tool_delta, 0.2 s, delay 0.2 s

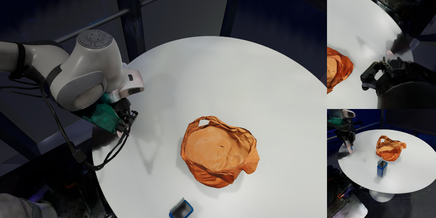R -139 692 389, 0 100 0, -88 0 47, 48. Camera 770, 0 85 53, 100 0 0

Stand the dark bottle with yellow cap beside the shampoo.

R481516439500500502530
